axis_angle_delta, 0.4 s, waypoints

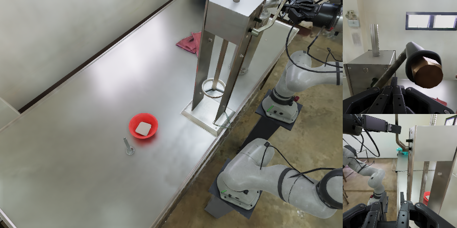R 168 -254 624, 7 96 -28, 100 -7 0, 30. L 185 -95 749, 99 -4 -16, -4 -100 1, 0. Camera 86 706 1198, 31 -42 -85, -81 -58 -1

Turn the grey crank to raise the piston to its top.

right rotation: -0.04 -0.76 0.65 0.1; gripper: 3.0
left position: 0.4 6.2 3.2; rotation: 0.37 0.93 0.10 0.5
